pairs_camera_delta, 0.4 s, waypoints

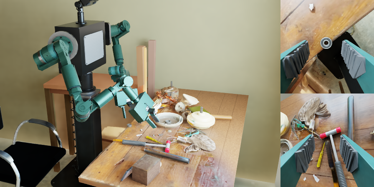R 81 161 1674, 60 74 30, -39 61 -69, 40. L -74 140 1984, 13 98 14, -87 18 -47, 52. Camera 890, 0 -94 -34

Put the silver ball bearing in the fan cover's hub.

R: rotation rx=+0.1 ry=+0.1 rz=+0.0 grip=-1 | L: position x=-2 y=+51 z=+14 rotation rx=-0.2 ry=+0.3 rz=+0.3 grip=-1
